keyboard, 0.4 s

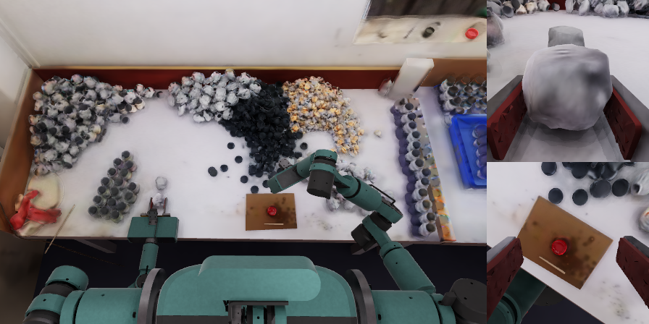R 107 987 362, -26 96 14, 84 16 51, 58. L -307 1147 346, 0 24 97, 100 0 0, 41. Camera 1166, -1 92 40, 100 1 0

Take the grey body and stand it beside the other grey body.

R> d9 r7 e2 x1 L> f4 z27
